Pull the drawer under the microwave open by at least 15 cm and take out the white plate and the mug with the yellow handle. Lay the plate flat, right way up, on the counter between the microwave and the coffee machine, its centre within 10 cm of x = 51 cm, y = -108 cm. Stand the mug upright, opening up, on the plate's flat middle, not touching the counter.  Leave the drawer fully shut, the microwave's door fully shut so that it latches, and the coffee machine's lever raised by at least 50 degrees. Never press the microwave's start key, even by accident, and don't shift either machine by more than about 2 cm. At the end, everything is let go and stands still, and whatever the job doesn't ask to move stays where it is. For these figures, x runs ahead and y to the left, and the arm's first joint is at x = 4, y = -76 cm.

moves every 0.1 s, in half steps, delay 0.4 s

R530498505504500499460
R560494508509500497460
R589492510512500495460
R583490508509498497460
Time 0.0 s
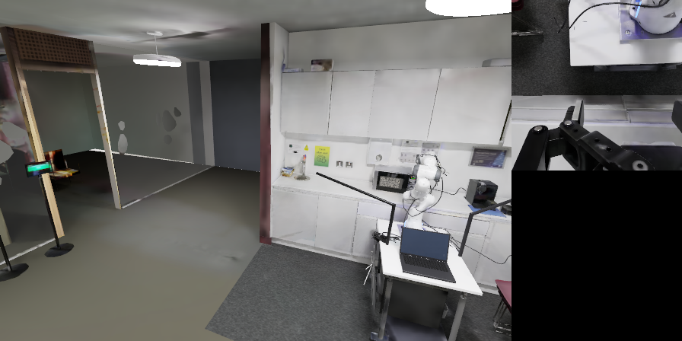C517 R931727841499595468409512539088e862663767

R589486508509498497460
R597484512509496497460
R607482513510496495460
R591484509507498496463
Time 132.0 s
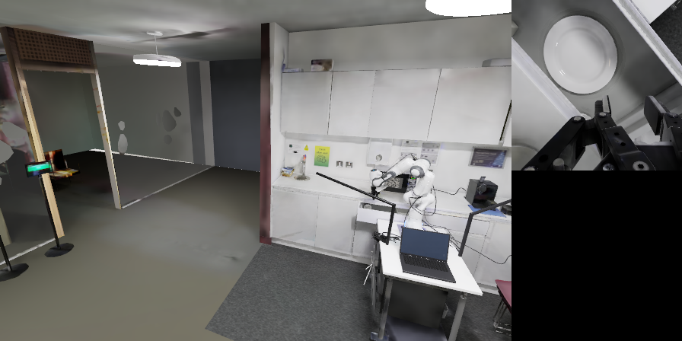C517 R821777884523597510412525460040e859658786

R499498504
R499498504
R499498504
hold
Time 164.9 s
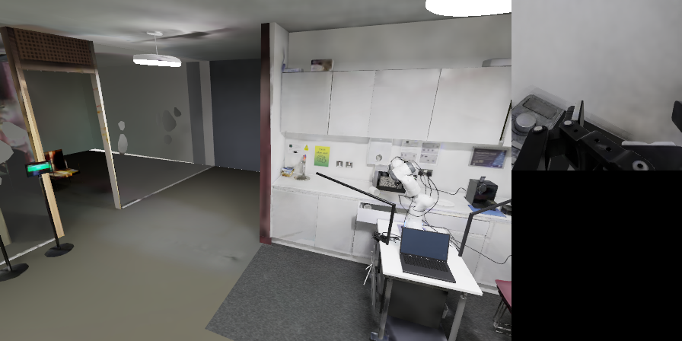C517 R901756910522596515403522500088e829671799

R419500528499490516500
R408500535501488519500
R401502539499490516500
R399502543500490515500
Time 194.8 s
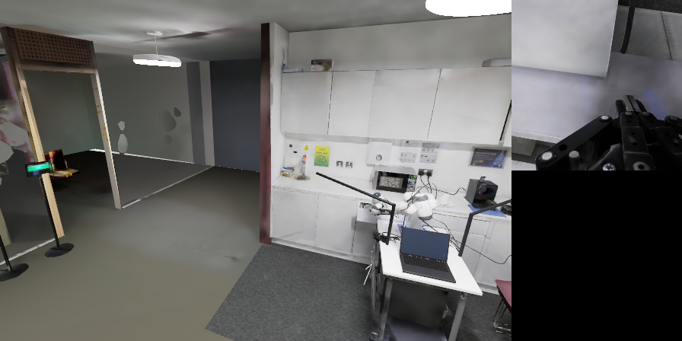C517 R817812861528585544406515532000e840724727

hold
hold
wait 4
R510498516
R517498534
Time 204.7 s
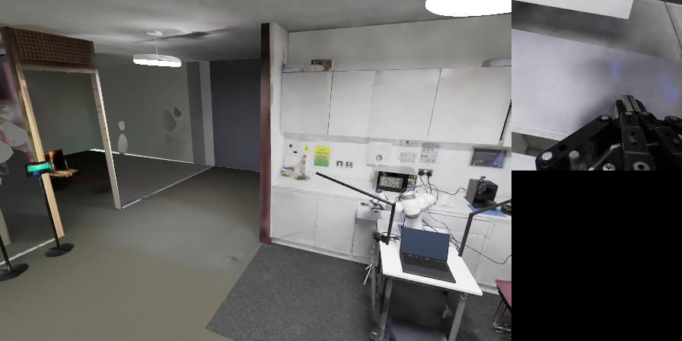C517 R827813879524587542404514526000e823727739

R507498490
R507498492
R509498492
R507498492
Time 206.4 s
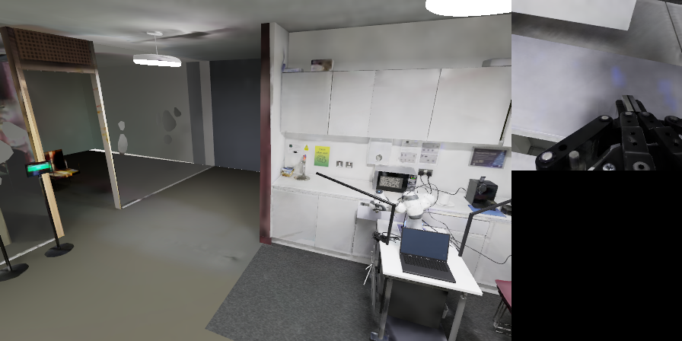C517 R826812876526587543405515527000e826726736

R499506498e487394563
R499506496e494402561
R500504494e499412558
R501502496e504420557
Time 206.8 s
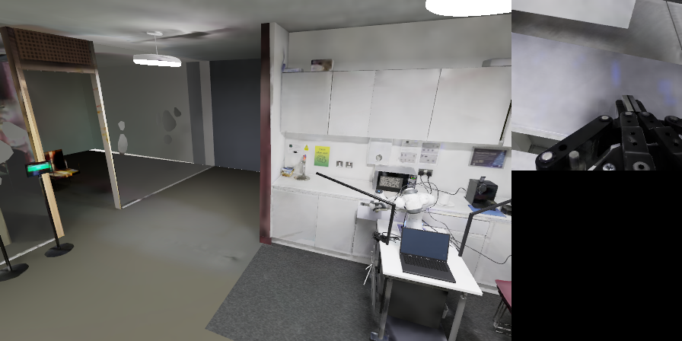C517 R826812877526587543405515527000e824715741

hold
hold
R505498506
R504496507
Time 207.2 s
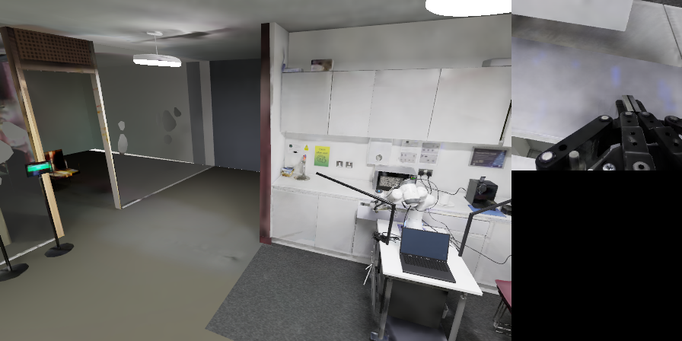C517 R826812876524587542405514527000e823700750

R503496509
R504498507
R504498507
R504498507
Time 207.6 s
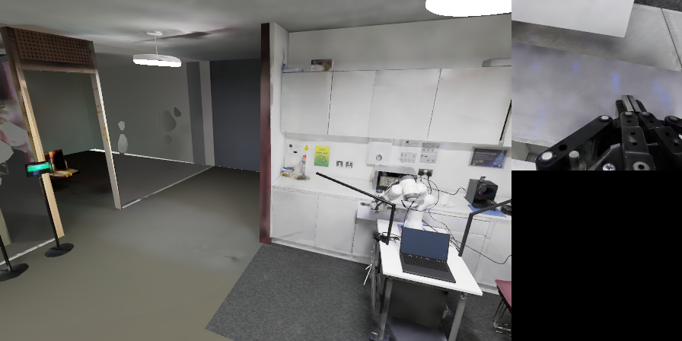C517 R825813875524588541405513527000e823693755

R502496507
R501498504
hold
hold
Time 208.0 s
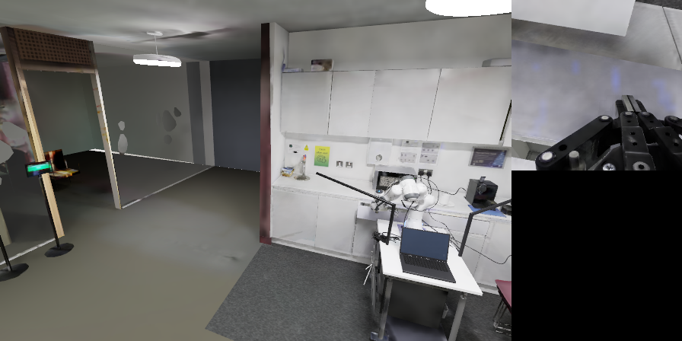C517 R826813875524588542405514527000e823693755

hold
R496500499
R494500498
R496500499
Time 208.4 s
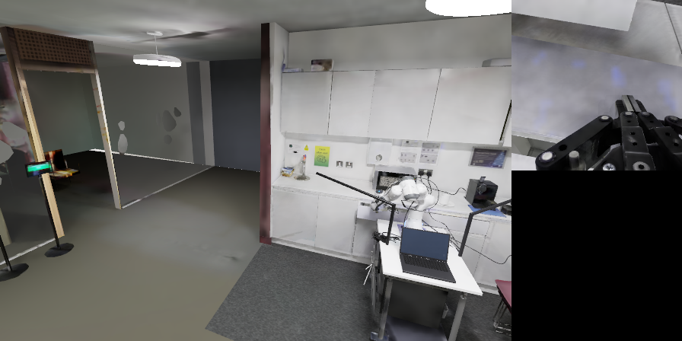C517 R826812876525587543405514527000e823694754

hold
hold
hold
hold
R503502505
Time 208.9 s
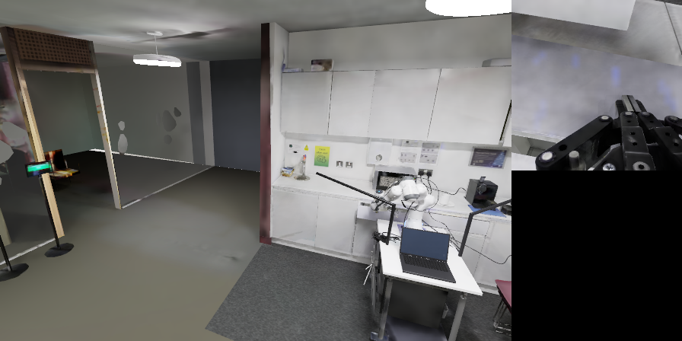C517 R826812876525587543405514527000e823695755

R505502512
R505504518
R507504525
R505504525
R504504522
R503502520
R501502517
R503502520
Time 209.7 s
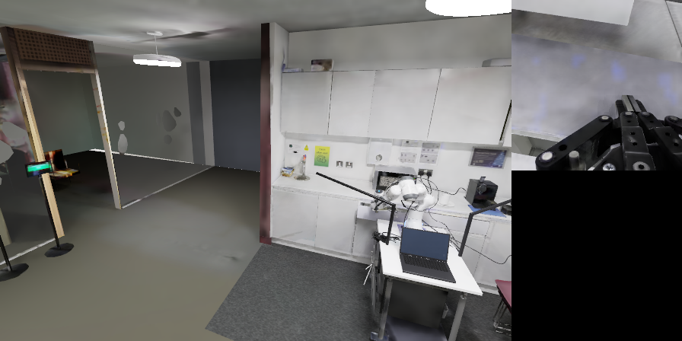C517 R827812878525587542405514529000e822695756

R503502524
R506502529
R509500534e477508527
R511498539e477510529
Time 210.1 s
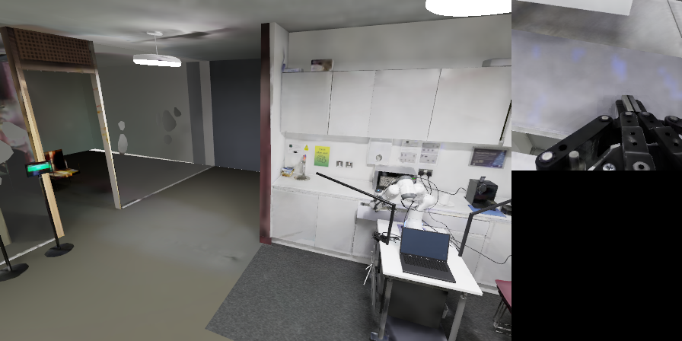C517 R827813880526587542405514529000e820695759

R513496541
R513496541
R512496543505496497500
R512496543505496497500
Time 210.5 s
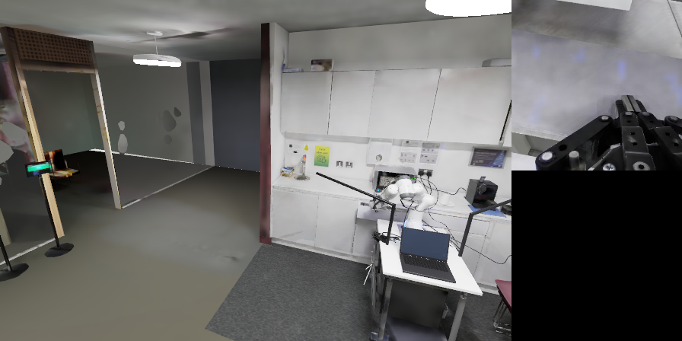C517 R828813882526588541405514529000e818695761

R512496543507496498500
R512496543507496498500
R512494545507496498500
R513494546507496498500
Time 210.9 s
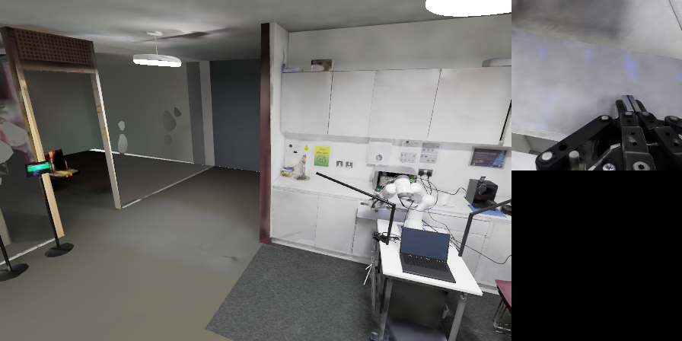C517 R829813885526588540405514529000e816695764

R513494546507496498500
R513494548507496498500
R513492548507496498500
R513492548509496498500
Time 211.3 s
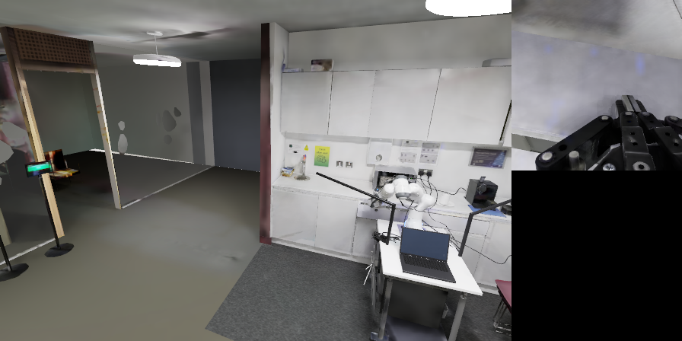C517 R830814889526588540405515529000e814697767

R513492548509496498500
R511492547509496498500
R511492547507496498500
R511492547507496498500
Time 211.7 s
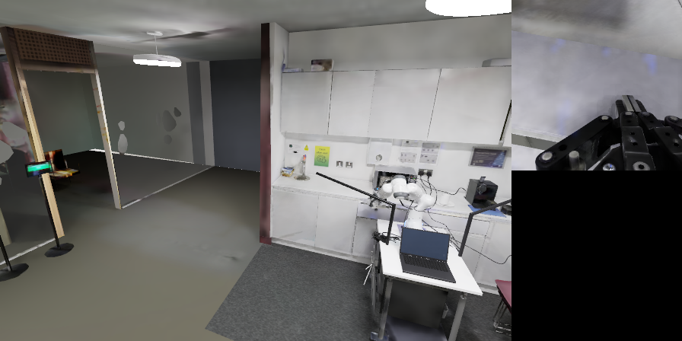C517 R832814892527588540406515529000e811697771

R511492547507496498500
R511492547509496498500
R511492547509496498500
R511492547509496498500
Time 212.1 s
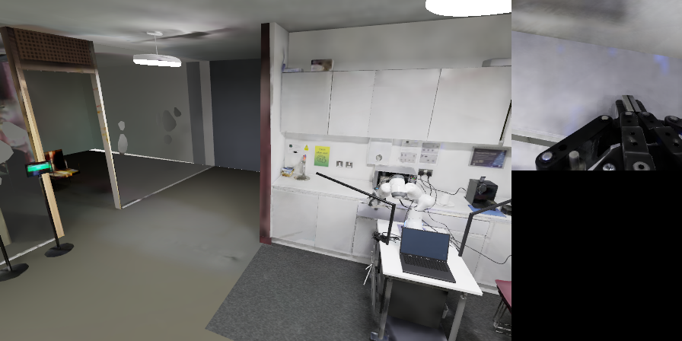C517 R833814896527587540406515530000e810698774

R511492547509496497500
R511490547507496496500
R510490545507496496500
R508490542507494498500
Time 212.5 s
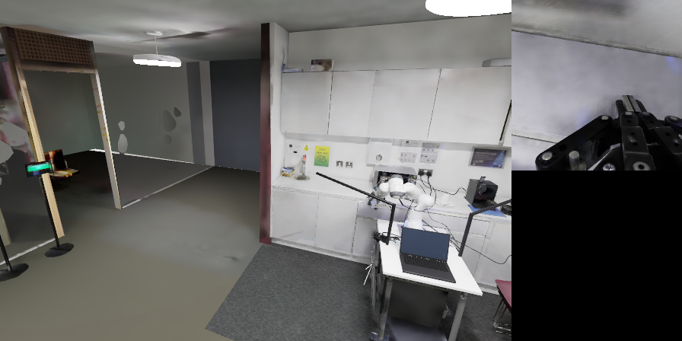C517 R834814899527587541406515531000e808699777

R509492540507494498500
R509492540507494498500
R509492538507496498500
R507492533509496498500
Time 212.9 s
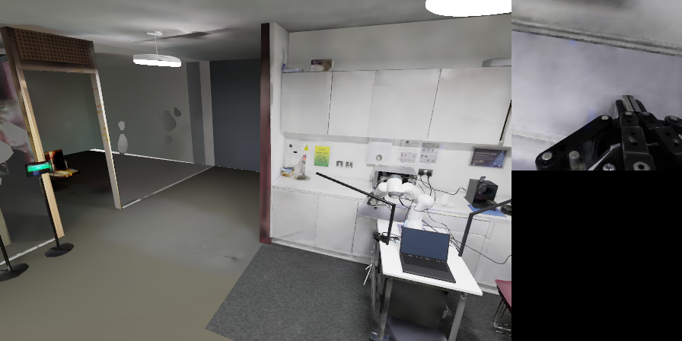C517 R835814903528587541406516531000e807700780

R506490529509496498500
R505490526509496498500
R507490527507496498500
R507488527507496498500
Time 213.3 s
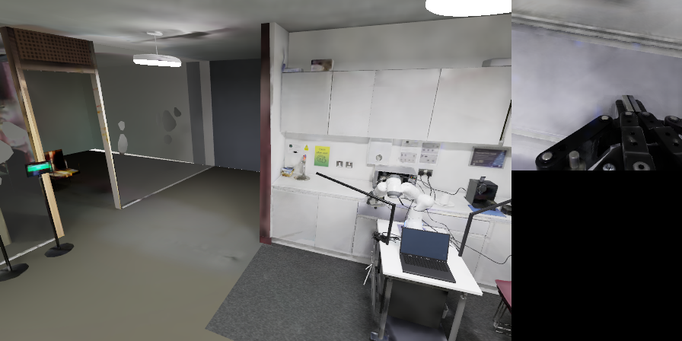C517 R836814905528587541406516531000e806700782

R507490527507496498500
R507488527507496498500
R507488527509496498500
R496482501509496498500
R485474473507496498500
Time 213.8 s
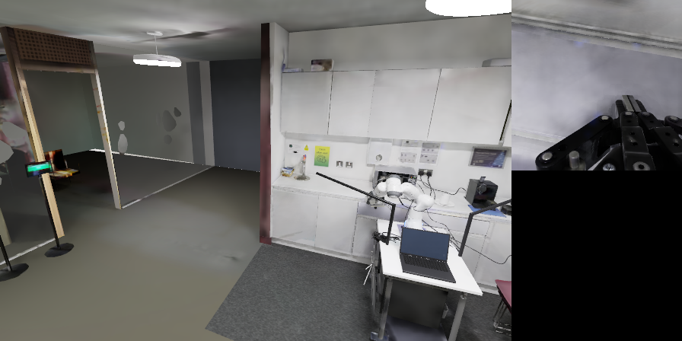C517 R836814905528587541406516531000e806700783

R484474470507496498500
R480452448505498497540
R481434432505500497540
R482408421502502499540
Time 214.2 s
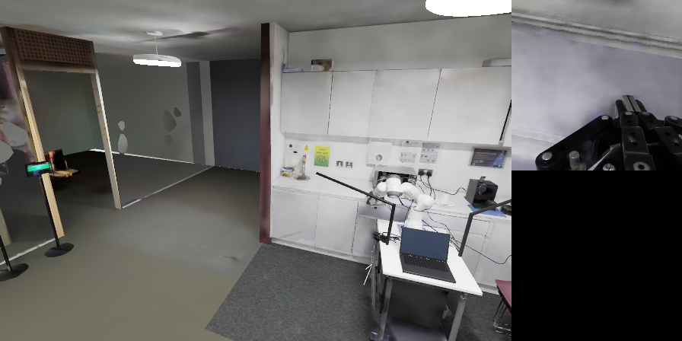C517 R835814905528587542406516530000e806700782

R483392411500502500540
R494418429498504499540
R507454450498504499540
R517486470496506499540
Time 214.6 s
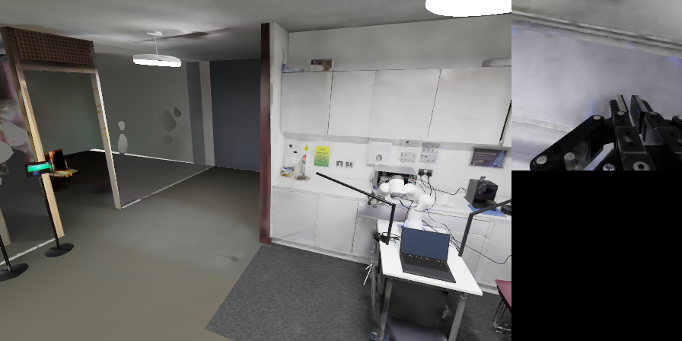C517 R831807901528585545405516528016e810699772

R525500485497506497540
R522502490494506498531
R518502489494504498522
R512502489496504499513
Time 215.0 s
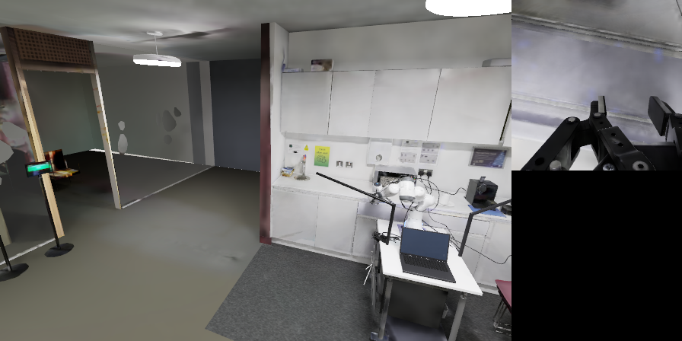C517 R827795893526584547405514527052e819697756

R507502492
R502502494
R497500495
R497500495
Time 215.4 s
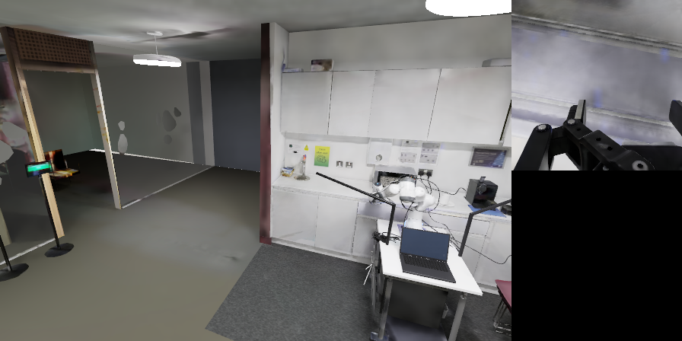C517 R829795892528585545406516529086e820698755

R497500497
R497500497
hold
hold
